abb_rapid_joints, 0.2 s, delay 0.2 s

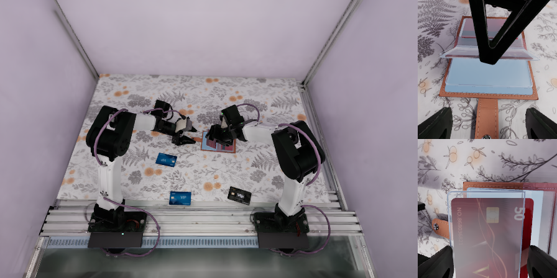R joints 29 110 62 -11 -19 41, 357 -48 32, 26 51 -82, -6 -84 -54, 56. L joints -18 124 69 -9 60 60, 364 39 37, -4 -89 -45, -100 4 1, 58. Camera -110 4 850, 49 -4 -87, 0 -100 4
T_ROB_R: MoveAbsJ [29.3,110.3,61.7,-11.0,-19.2,41.5], vmax, fine, tool0;
T_ROB_R: g_MoveTo 55.9;
T_ROB_L: MoveAbsJ [-17.5,124.4,68.8,-8.6,60.1,60.3], vmax, fine, tool0;
T_ROB_L: g_MoveTo 58.1;

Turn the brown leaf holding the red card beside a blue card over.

T_ROB_R: MoveAbsJ [29.4,110.4,61.5,-9.5,-19.9,41.4], vmax, fine, tool0;
T_ROB_R: g_MoveTo 52.2;
T_ROB_L: g_MoveTo 57.9;
